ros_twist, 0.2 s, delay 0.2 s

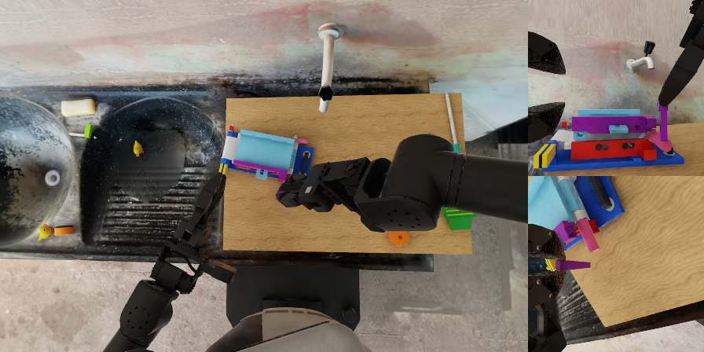R 333 20 148, 0 59 -81, -85 43 32, 13. L 364 162 161, 90 -44 1, 1 0 -100, 35. Camera 281 -5 890, 12 9 -99, 1 -100 -9

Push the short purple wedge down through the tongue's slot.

right_twist: {linear: {x: 0.077, y: 0.071, z: 0.050}, angular: {x: -0.23, y: -0.50, z: 0.38}}
right_gripper: {position: 0.000}
left_twist: {linear: {x: 0.000, y: 0.000, z: 0.000}, angular: {x: 0.00, y: 0.00, z: 0.00}}
left_gripper: {position: 0.036}
